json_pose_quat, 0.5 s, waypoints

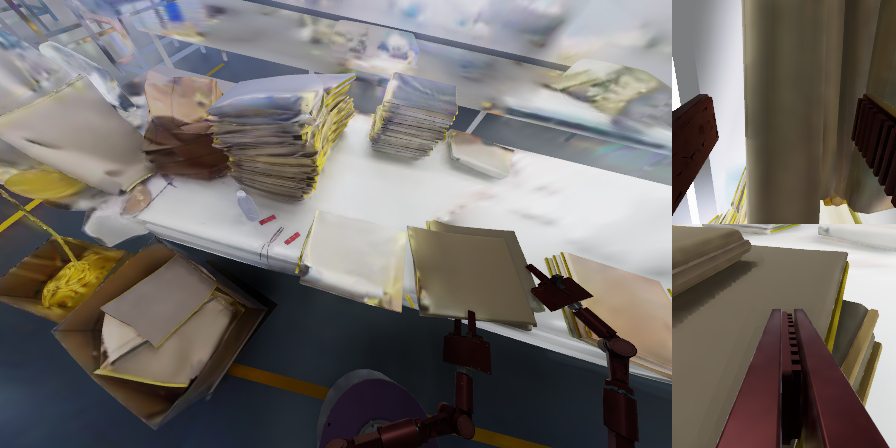R 781 -502 114, 90 33 -28, 35 -94 1, 0. L 557 -160 114, 97 -24 -1, -1 0 -100, 60. Base. Camera 456 361 817, 50 -3 -87, 11 -99 9
{"right": {"position": [0.781, -0.502, 0.114], "rotation": [0.104, -0.786, -0.144, -0.592], "gripper": 0.000}, "left": {"position": [0.557, -0.160, 0.114], "rotation": [0.433, -0.436, 0.560, -0.555], "gripper": 0.060}, "base": [0.000, 0.000, 0.000]}

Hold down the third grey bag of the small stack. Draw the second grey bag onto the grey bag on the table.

{"right": {"position": [0.781, -0.502, 0.106], "rotation": [0.104, -0.788, -0.146, -0.589]}, "left": {"position": [0.574, -0.163, 0.116], "rotation": [0.432, -0.438, 0.559, -0.556], "gripper": 0.017}}
